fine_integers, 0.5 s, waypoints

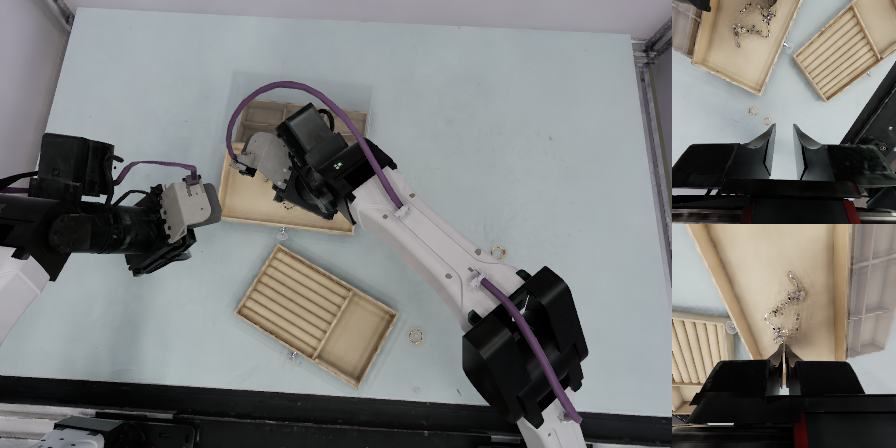R 388 52 52, 20 39 -90, 95 -29 9, 2. L 287 229 126, 22 -50 -84, -91 -41 1, 26. Camera 147 1 753, 28 2 -96, 6 -100 0
38836,5175,5228,-23005,-17338,-6052,206,28700,22866,12617,22998,-14836,6774,2620

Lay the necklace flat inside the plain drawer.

38433,4854,5273,-22952,-17404,-5906,2158,28709,22872,12621,22990,-14852,6768,2628
